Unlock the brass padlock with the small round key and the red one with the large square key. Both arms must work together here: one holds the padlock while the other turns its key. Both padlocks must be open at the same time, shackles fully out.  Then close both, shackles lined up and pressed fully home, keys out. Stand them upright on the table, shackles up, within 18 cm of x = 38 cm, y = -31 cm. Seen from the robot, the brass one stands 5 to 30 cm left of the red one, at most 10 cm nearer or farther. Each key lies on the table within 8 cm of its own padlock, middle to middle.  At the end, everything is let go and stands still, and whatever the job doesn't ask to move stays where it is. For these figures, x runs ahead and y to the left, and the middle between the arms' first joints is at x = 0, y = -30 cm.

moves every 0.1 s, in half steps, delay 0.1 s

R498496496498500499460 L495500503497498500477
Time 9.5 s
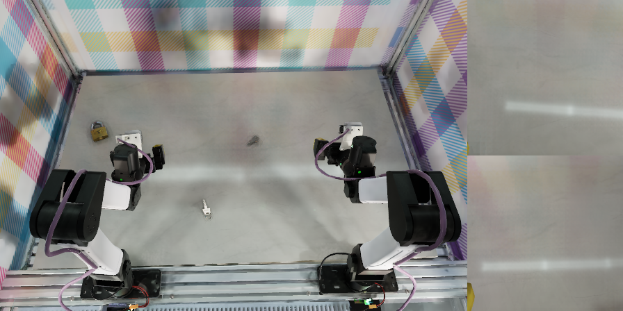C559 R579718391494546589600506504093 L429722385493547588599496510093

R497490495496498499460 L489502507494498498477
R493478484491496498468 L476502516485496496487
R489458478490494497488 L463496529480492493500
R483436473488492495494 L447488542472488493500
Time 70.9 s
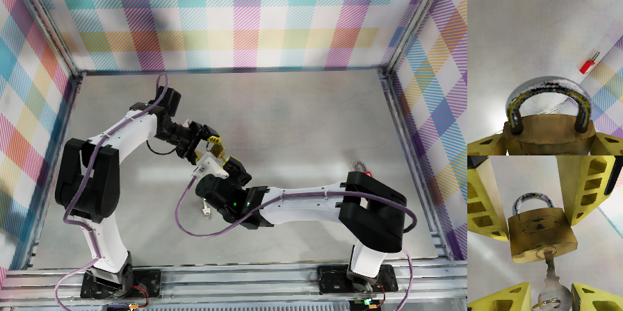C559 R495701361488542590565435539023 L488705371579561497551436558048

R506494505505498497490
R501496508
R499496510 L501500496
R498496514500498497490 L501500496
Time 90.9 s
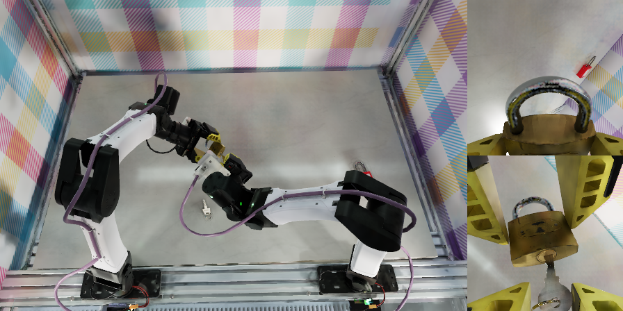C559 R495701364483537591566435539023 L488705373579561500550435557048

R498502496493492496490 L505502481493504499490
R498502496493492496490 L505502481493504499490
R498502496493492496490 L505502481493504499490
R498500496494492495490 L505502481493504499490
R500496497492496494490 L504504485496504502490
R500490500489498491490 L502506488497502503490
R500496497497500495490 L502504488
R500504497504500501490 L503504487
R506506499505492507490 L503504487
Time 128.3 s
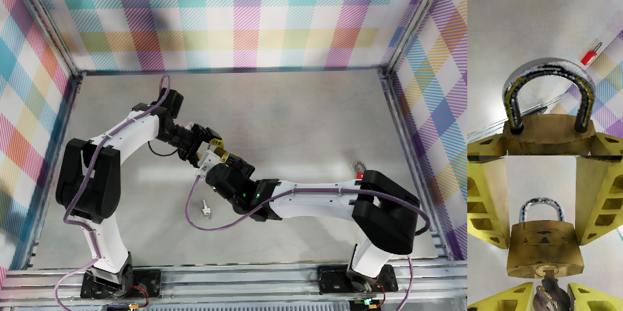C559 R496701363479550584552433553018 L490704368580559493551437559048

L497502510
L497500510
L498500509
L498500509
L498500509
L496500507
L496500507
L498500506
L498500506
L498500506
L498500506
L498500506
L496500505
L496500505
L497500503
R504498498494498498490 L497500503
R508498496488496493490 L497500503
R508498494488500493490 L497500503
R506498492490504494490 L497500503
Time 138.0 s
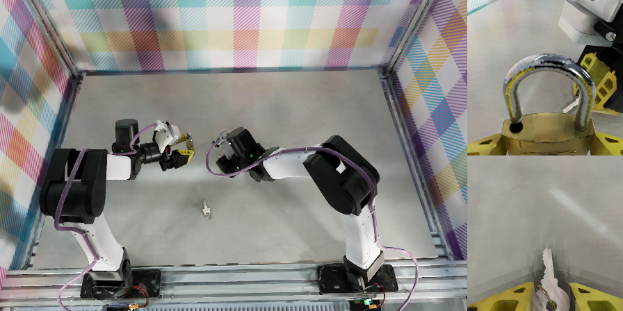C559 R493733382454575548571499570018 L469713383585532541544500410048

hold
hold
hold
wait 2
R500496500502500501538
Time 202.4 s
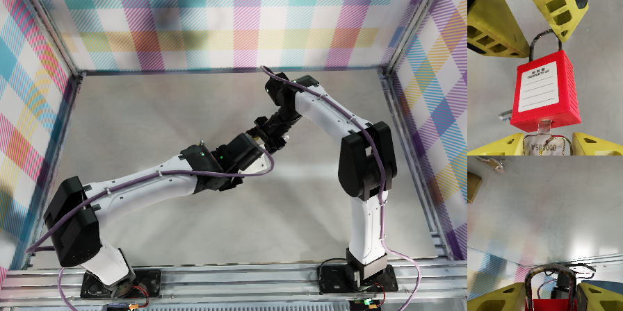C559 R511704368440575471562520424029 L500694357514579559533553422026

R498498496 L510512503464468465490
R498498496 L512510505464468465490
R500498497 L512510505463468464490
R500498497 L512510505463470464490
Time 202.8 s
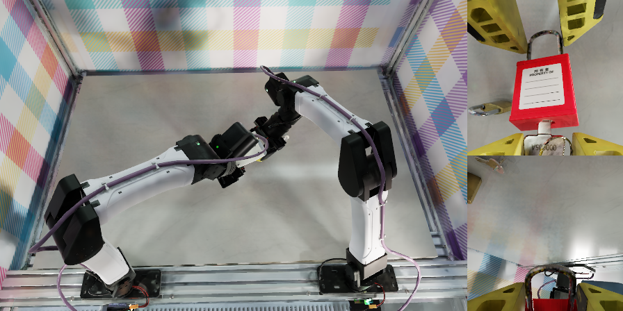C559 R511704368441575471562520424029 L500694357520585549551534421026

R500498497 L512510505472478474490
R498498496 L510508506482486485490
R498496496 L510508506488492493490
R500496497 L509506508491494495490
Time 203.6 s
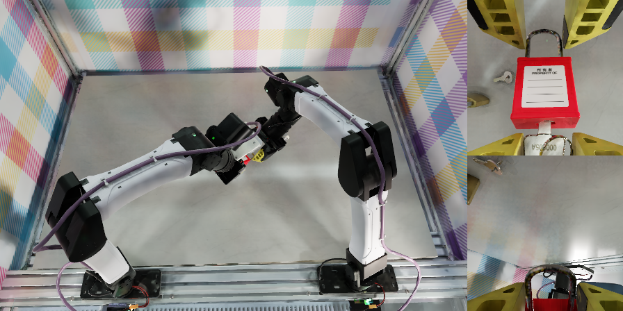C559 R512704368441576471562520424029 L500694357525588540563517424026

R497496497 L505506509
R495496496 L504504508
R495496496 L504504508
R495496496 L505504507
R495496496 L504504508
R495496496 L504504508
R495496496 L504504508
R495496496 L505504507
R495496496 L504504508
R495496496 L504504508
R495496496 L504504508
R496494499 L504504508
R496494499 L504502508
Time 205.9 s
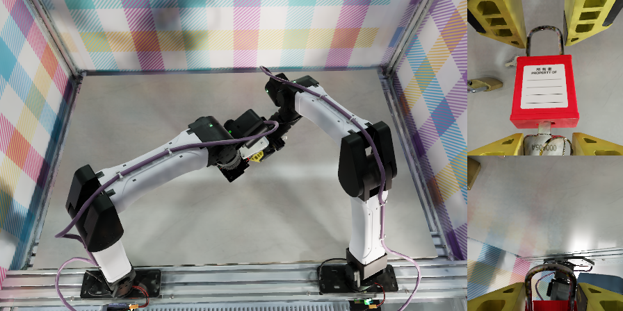C559 R510702367438572469563522425029 L500691356509592539560526424026

R510510506502504488490 L486494486508504499490
R509508508502504488490 L484490484510500503490
R511508509503504490490 L486486483508498509490
R514506512504504493490 L484482484508500506490
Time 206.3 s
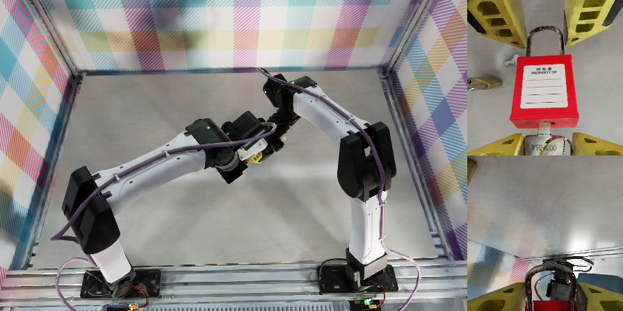C559 R509703366439572468563521425029 L499691355510592539560526424026

R513506513505504494490 L477480484506502505490
R510506516505504494490 L477478486506502502490
R510506516505502494490 L477480486506502502490
R510506516507502495490 L479480485506502502490
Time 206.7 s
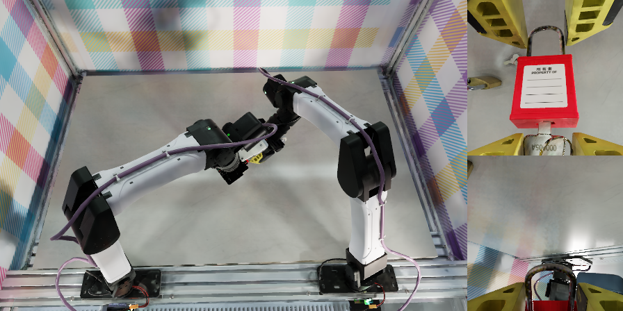C559 R510703365439573468563520425029 L499691354510591539559526424026

R508508515507502495490 L477480484505502504490
R507510514505502497490 L477482484505502504490
R507508514505502497490 L477482484505502504490
R505508512 L477484484505502504490
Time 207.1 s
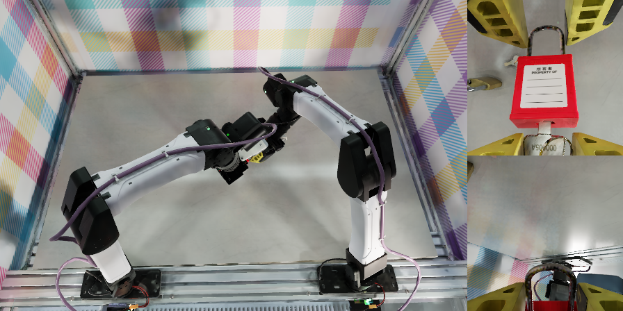C559 R510702365440573468563519425029 L499691354511591540560526424026

R505508512 L477484486503502505490
R504508508 L484488492503500505490
R500504503 L492496501503500505490
L500506503
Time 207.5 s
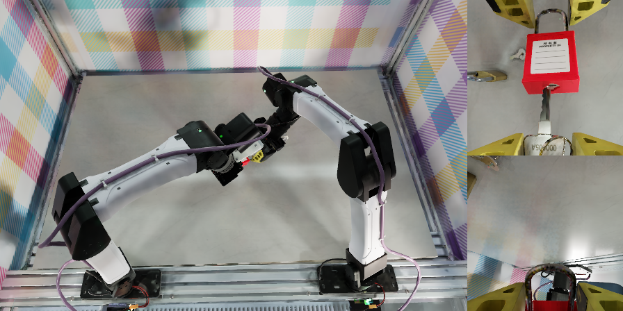C559 R511704367443577471564519425029 L496688353510590542560528425026

R494496498496500507490 L504510498
R493496496496500507490 L505512497
R493496496496500507490 L505512497
R493496496496500507490 L505512497
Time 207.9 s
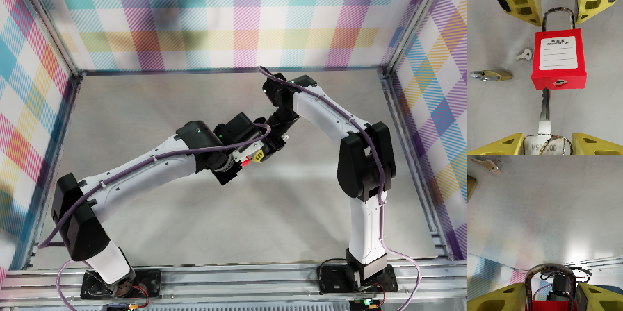C559 R511704367443577471564519425029 L496687353510590543560530425026

R495496496496500507490 L504512498
R497498495 L504510498
L504510498
L504506498
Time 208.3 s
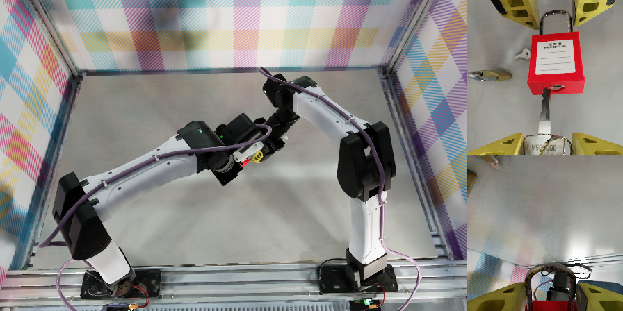C559 R510704367441575470563520425029 L496688353509590543559530425026

R499496502
R500496500
R500496500
hold
hold
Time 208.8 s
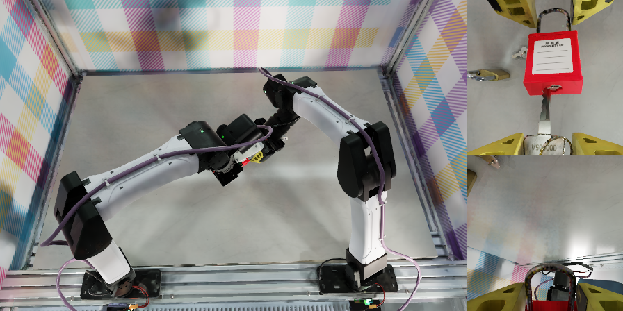C559 R510704367441575470563520425029 L496689353509590542559529425026

hold
hold
L500496500
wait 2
L500496497502500494490
L501494493505502488490
L499492492501502490490
L496488492498504493490
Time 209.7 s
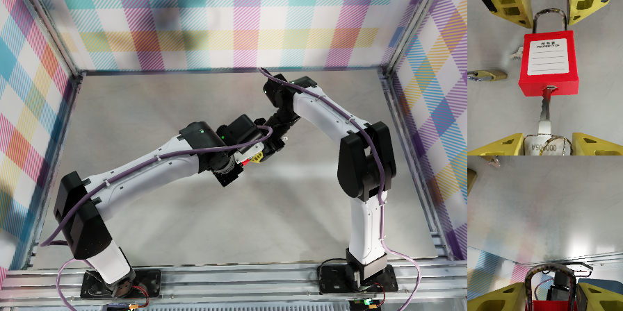C559 R510704367440575470563520425029 L496689352510591541559528424026

L494484495499506492490
L491484495501508490490
L488482493505504488490
L485484493509500489490
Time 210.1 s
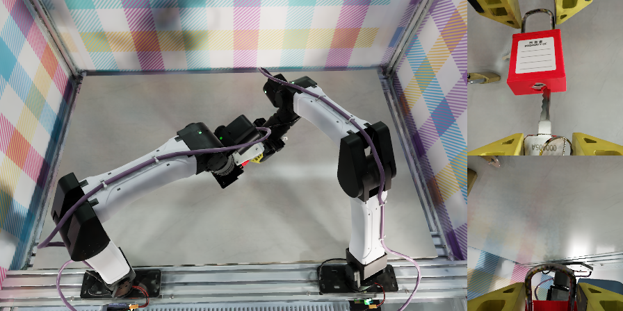C559 R510704367440575470563520425029 L497689351513591539556525421026

L485488496509494495490
L491488498508492499490
L492490504506494499490
L491490505504496498490
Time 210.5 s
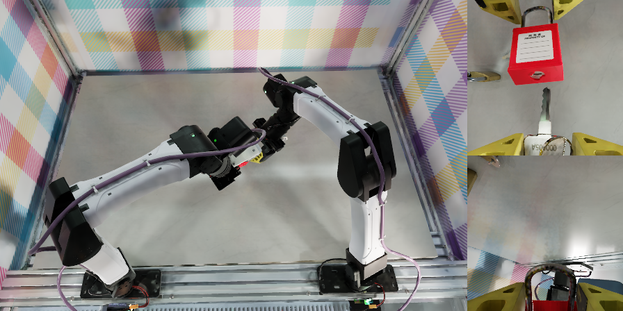C559 R510704367440575470563520425029 L496688349515590540556525421026

L488490508503494497490
L489492507
L491490505
L491490505
L491490505
L491492505
L491492505
L492492504
L496496502
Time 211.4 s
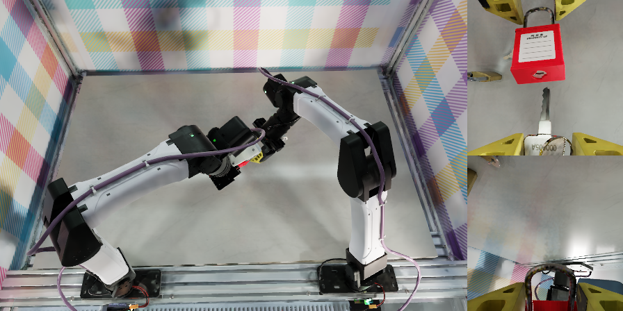C559 R510704367440575470563520425029 L496687350515590541557526422026

hold
L499504502
L499504502
L499504502
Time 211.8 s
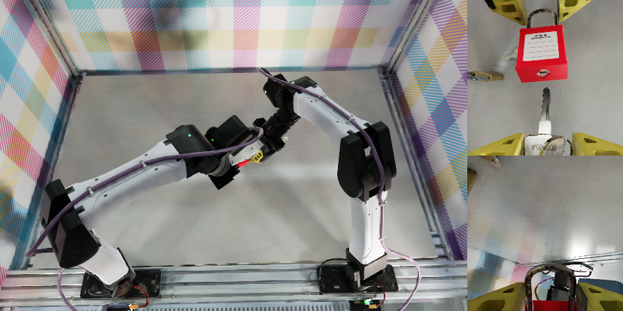C559 R510704367440575470563520425029 L495686350516590541558525423026

L499504502
L499504502
L499504502
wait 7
R502500501503498500490
R503500503508496499490
R508502506517492501490
R511502509529488503490
R515508513537484505490
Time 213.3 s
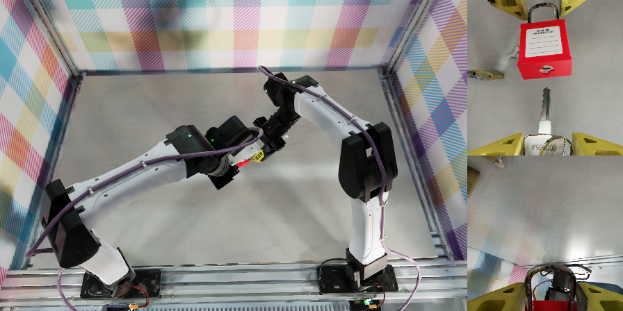C559 R511702367441576472564523427029 L495687350515590541558526423026

R519516518545482506490
R518524525550480505490
R517526533555480506490
R515524536557480506490
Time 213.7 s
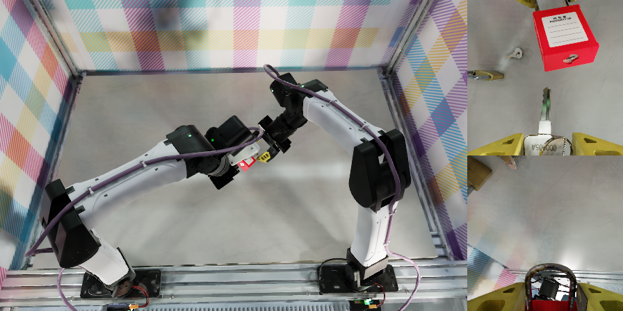C559 R515702367442579481569537438029 L495686350515590541558526423026

R513520537559478507490
R514518540560478509490
R512516541560478509490
R511516543562478510490 L497498495
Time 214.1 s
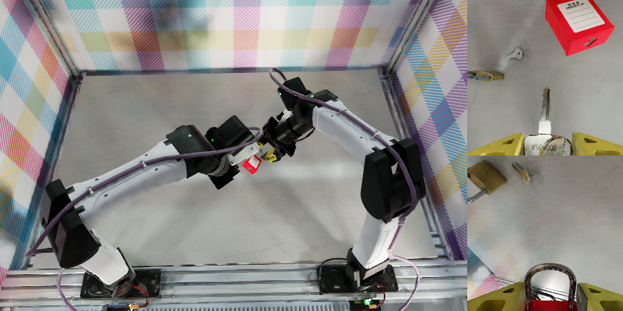C559 R518703369440580495573552456029 L495686350515590541558526423026

R510514545563478508490 L494494492
R510512545563478508490 L490490487
R510508545565478510490 L487484481501500498490
R510506545566478508490 L496498489502500491490
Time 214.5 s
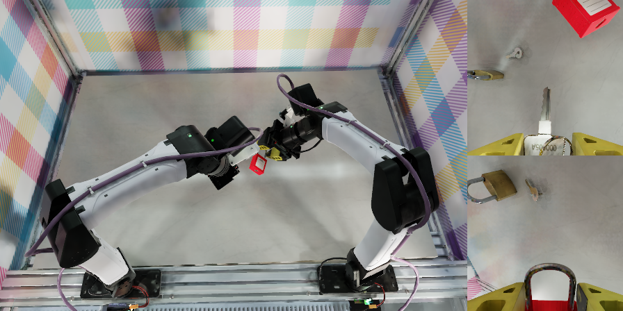C559 R521704371438578507575562477029 L495687350515590541558526423026

R510504545568478509490 L508512499503500484490
R507500545563478508490 L529532519505500475490
R505498544559480510490 L549542535506498468490
R501496540555482509490 L559540541507500464490
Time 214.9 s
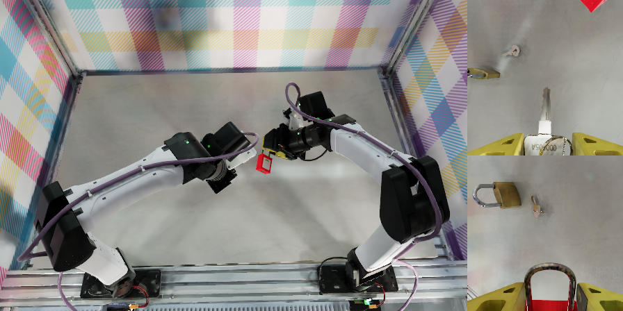C559 R525706374435573520574567500029 L494692350517589542560525424026

R499496533552480509490 L571538546508502462490
R496492530551480511490 L577544548506502461490
R497490529549480513490 L578554550505502463490
R498488527551480514490 L576556550505502463490
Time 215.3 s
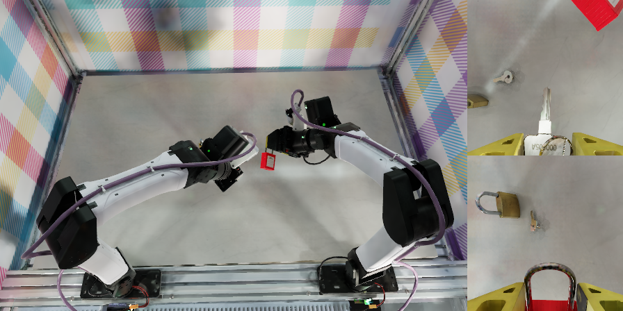C559 R527707377433568528573566517029 L500701357527585546564520426026

R497488526551478514490 L577552551506502461490
R497486526551478514490 L579546552508502460490
R495484525552478512490 L580544551508502460490
R496484523554478514490 L580546551508502460490
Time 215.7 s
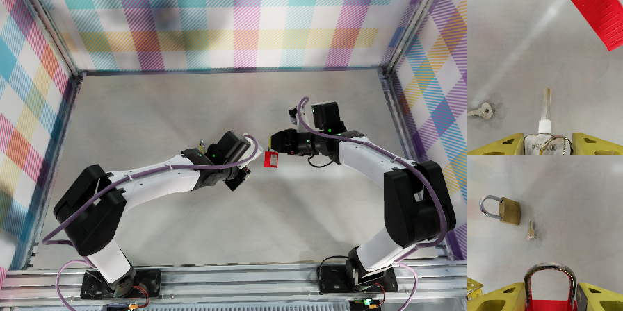C559 R529707380429561534570564532029 L507712363537580548567513427026

R496484520552478512490 L576540550508504460490
R501484521557476513490 L574542549508504462490
R502484523559476513490 L571542546507504464490
R499488517551478511490 L560526534507504470490
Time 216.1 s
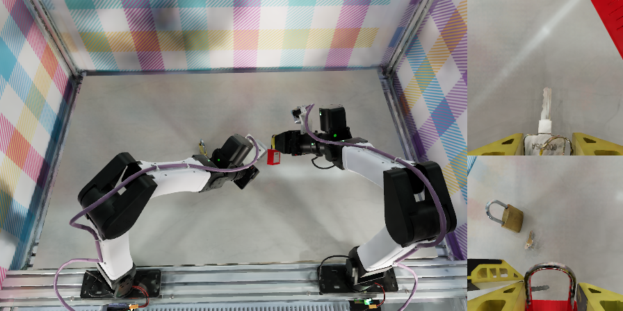C559 R531706382424552539565558548029 L514723371546574550569506428026

R497492516552476509490 L554524526505504475490
R498498514554474511490 L549518525504504480490
R499506510543480507490 L541514519503504484490
R502508510546478507490 L538514516502506486490
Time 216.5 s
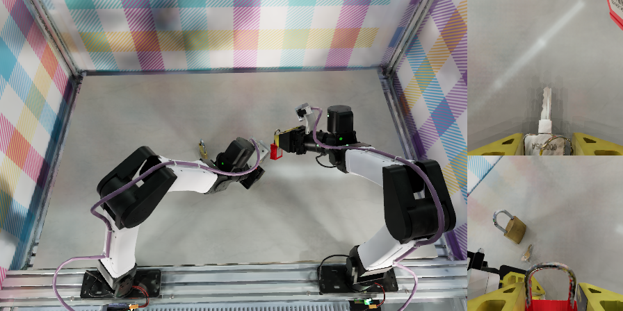C559 R533704385420542543559549564029 L518730374550570551570503428026

R501502508552476509490 L540504520504506485490
R499504507545478509490 L539496519504504485490
R505506504546478507490 L536496517503504487490
R503500503553476508490 L534494515503504487490
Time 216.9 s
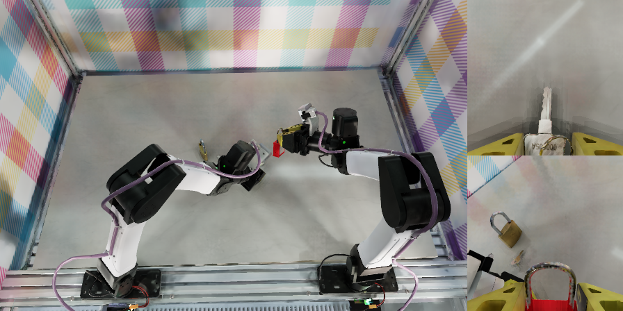C559 R534705387416533544554539575029 L519734375551569551570502428026

R503502500546480507490 L532494511502504488490
R503506497545480506490 L531496510502506488490
R501502496546478507490 L528496507501506490490
R503502497545478506490 L526498506499506492490
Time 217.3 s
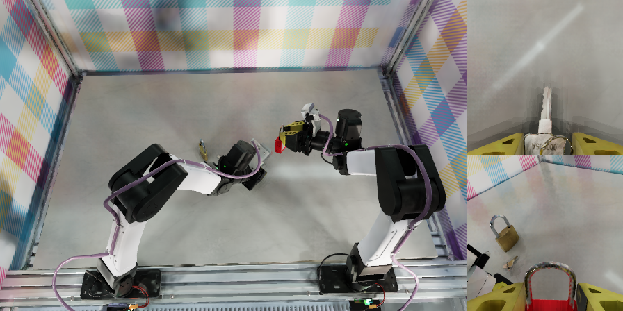C559 R536704389413523543548526584029 L520734376552568552570502428026

R507506495545480506490 L525498505499504492490
R507502495547478506490 L525498505499504492490
R505500494546480504490 L525498505499506492490
R504500493539484504490 L525498505498506493490
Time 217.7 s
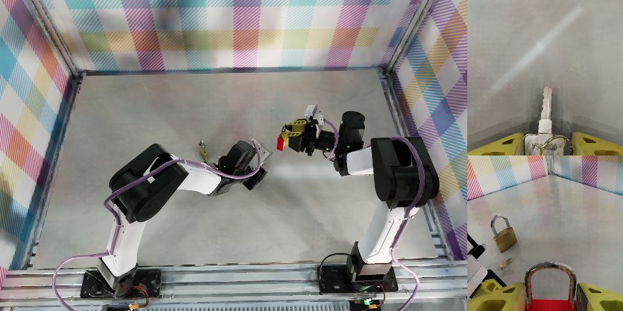C559 R538705390409515539541515590029 L521734376552567552570501428026

R498494493531488503490 L520498504499504494490
R496494492524490502490 L513498500
R495500493520492501490 L506498499
R497506495516494500490 L506498499
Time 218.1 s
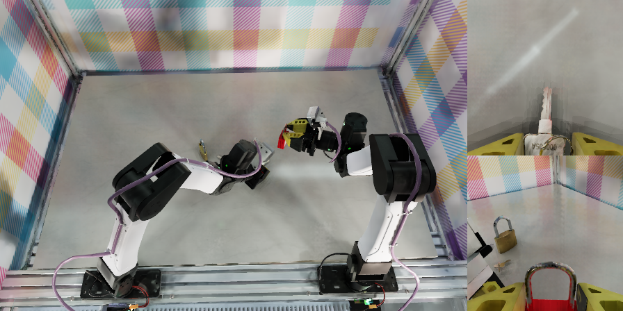C559 R538704390408510537538507592029 L523734377555566551569499427026

R498508496513494500490 L503498500
R498506496510496501490
R500498497510498501490
R501492498510498501490
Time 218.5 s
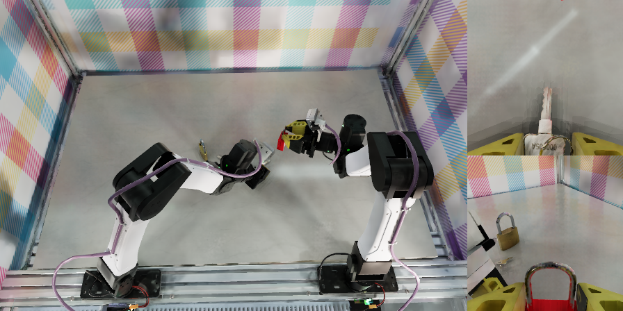C559 R537705390407509535536505593029 L523734377555566551569499427026

R501494498507500501490
hold
hold
R500506500
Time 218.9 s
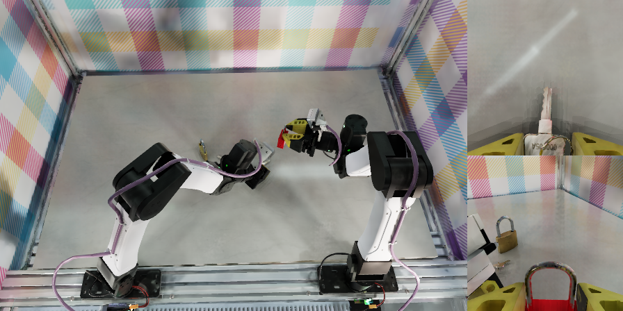C559 R538704390407507535535500594029 L523734377555566551569499427026

R501506498
R501506498
R501504498
R501504498
R501504498 L502498501500500500520
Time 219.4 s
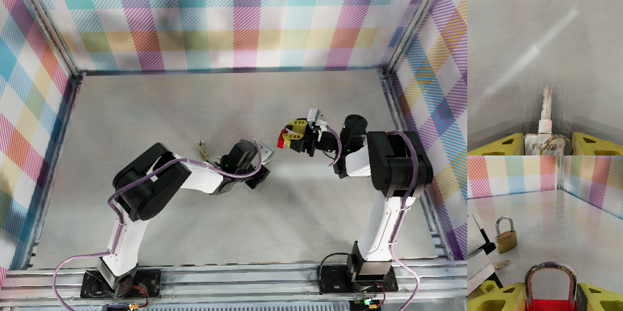C559 R538704390407507535535500594029 L523734377555566551569499427026

R500504497 L500498500500500500520
R500504500 L502498501500500500514
hold
hold
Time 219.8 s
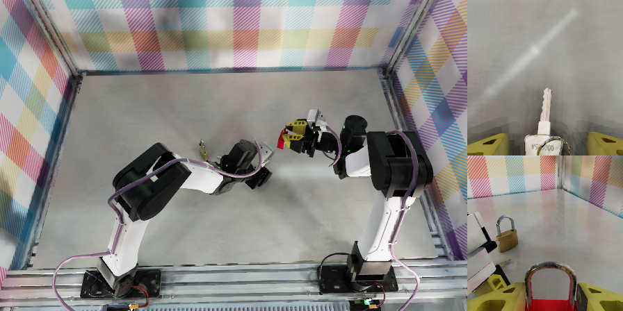C559 R538704389407507535535500594029 L523734377555566551569499427044

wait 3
L497496497
L495492496
R496504502 L491476490
R492508504 L483462483
R484514507 L467440470
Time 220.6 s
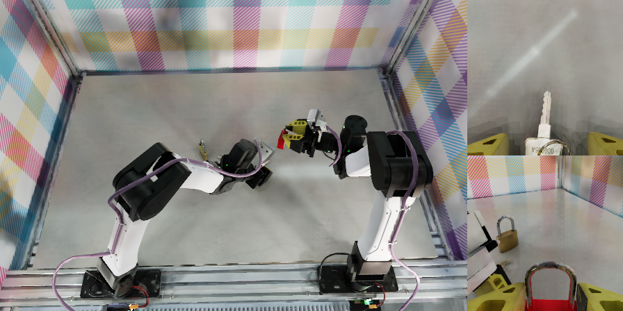C559 R538704389407507535535501594029 L523734377555566551569499427044

R475522511 L454418459
R477514512 L458436463
R467510514508500499490 L453454463492494504500
R462506520513500500490 L441474461485488508500
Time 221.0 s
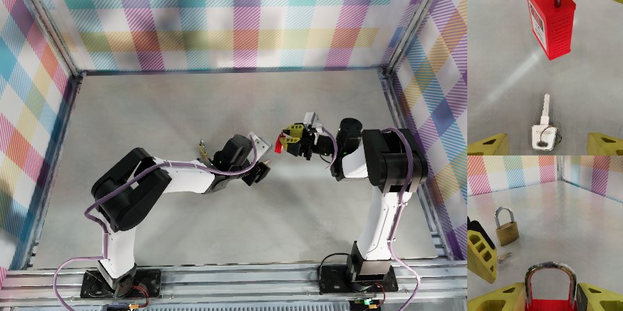C559 R536710390407510535536507593029 L521721374557563553569499427044

R460510524516500500490 L428486468475476511500
R461510525516500500490 L424484481473466511500
R472508524517502501490 L425490500470458511500
R481506520517502501490 L424492513470452511500
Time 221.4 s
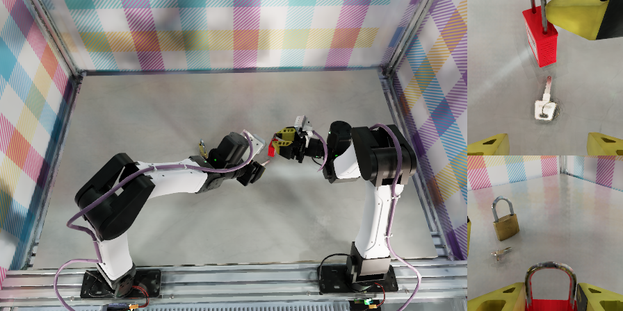C559 R531716390407511534535508593029 L515718371552569551574493434044

R487504518517502501490 L427482519471450510500
R490500515517500501490 L426480517471448510500
R488498514517500501490 L425482515470448511500
R488502511514500502490 L423488511467448514500
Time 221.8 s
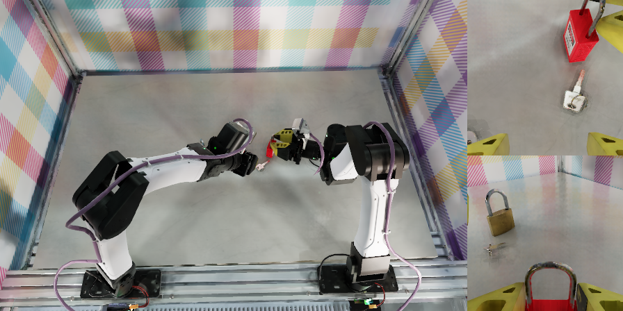C559 R530719392407510535536505593029 L508715375538578550588486455044

R490504509510500501490 L420494509466448516500
R491506508507500501490 L420506506463448516500
R489506507 L416520501461450519500
R491508505 L413524498459450521500
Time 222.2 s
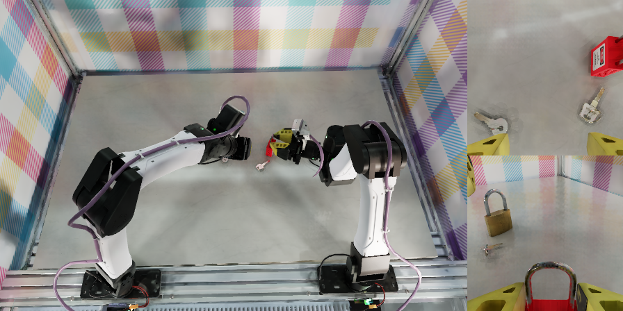C559 R530719392407508535536502593029 L502710380528583548595482476044

R491508505 L414520496459450521500
R491508505 L417512496459450521500
R491508505 L417512493459450521500
R491508505 L415512489456450521500
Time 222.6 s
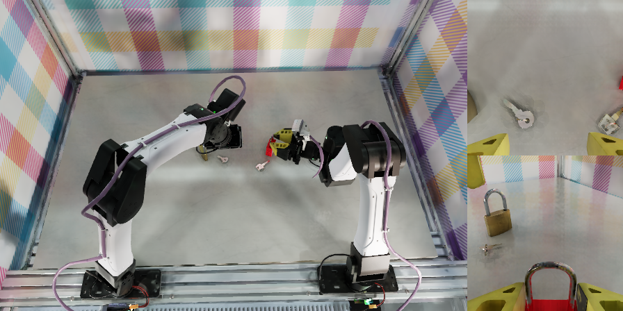C559 R530719392407508535536501593029 L495709384516590540598482501044

R492506504 L427518478465464520500
R494506501 L430518475466466519500
R497506500 L436516470466470519500
R497506500 L440510478467470517500
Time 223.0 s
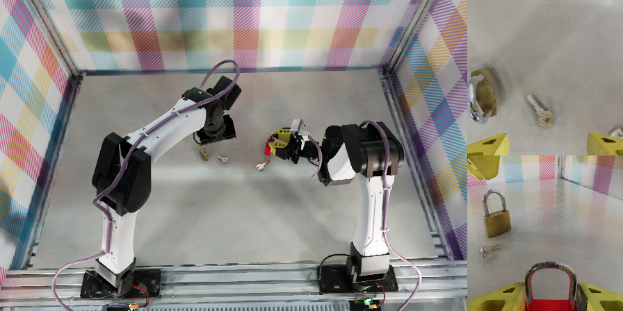C559 R529719393407507535535500594029 L489709387507595531597486521044

R500506500 L448512478474478515500
R500506500 L451514472474480515500
R500506500 L453514469473482514500
R500506500 L455510476473482514500
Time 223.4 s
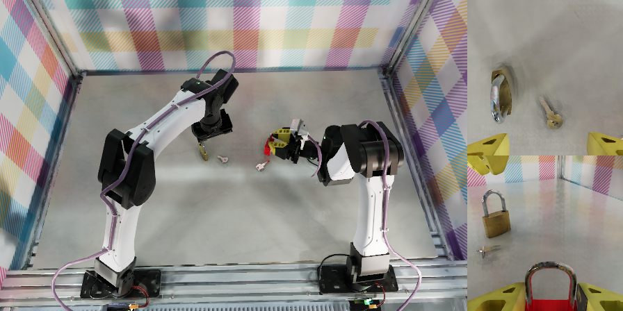C559 R529719393407507535535500594029 L486708388502597525594489533044

R500506500 L452510476473482514500
R500506500 L453512472474484512500
R501506498 L456512469474484512500
R501506498 L463514466477490512500
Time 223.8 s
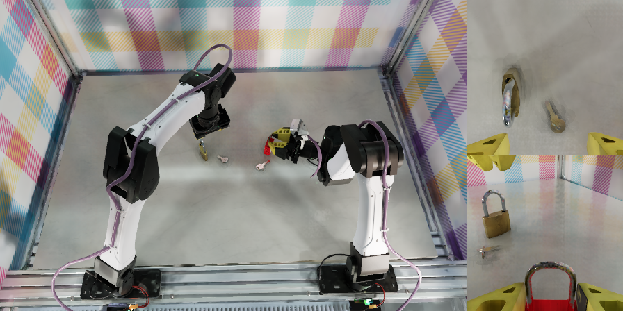C559 R529719393407507535535500594029 L483707390500598521591492540044

R501506498 L467512467480492512500
R501506498 L471514466480496512500
R501506498 L473514467483498512500
R501504498 L473512470484498510500
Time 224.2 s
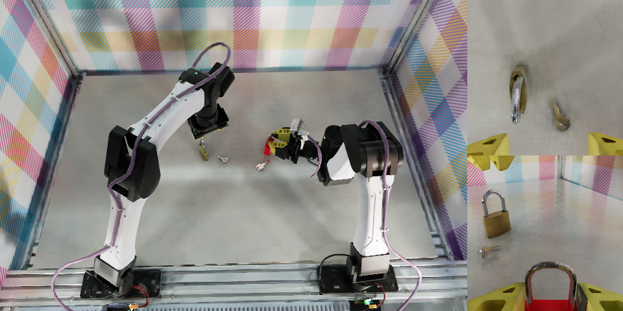C559 R529719393407507535535500594029 L482707390499598518590493543044

L473514470484498510500
L475512471484498510500
L480512478488498508500
L486510483492500506500
